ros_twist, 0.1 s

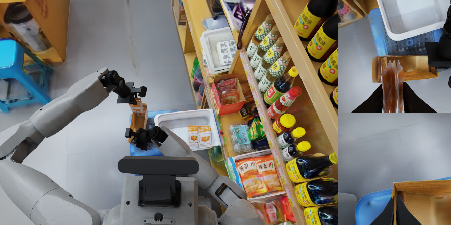R 422 178 57, 6 68 -73, 99 -12 -3, 3. L 554 148 264, -2 -37 -93, -99 14 -4, 24. Camera 27 -33 1287, 42 2 -91, 1 -100 -2

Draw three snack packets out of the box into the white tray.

right_twist: {linear: {x: 0.000, y: 0.000, z: 0.000}, angular: {x: 0.00, y: 0.00, z: 0.00}}
right_gripper: {position: 0.000}
left_twist: {linear: {x: -0.009, y: -0.004, z: 0.005}, angular: {x: 0.02, y: 0.06, z: -0.02}}
left_gripper: {position: 0.021}
